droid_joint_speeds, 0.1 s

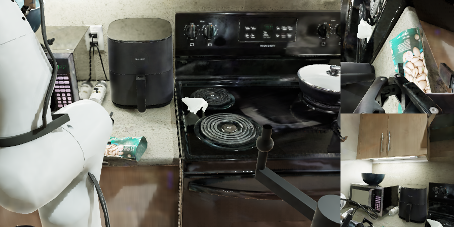R joints 63 22 -31 -155 -83 124 66, 380 -28 44, 46 -80 -40, -45 17 -87, 60. Camera -500 -155 697, 86 -7 -51, -8 -100 0

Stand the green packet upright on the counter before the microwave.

[-0.12, 0.14, -0.05, 0.13, -0.10, 0.07, -0.02, 0.33]
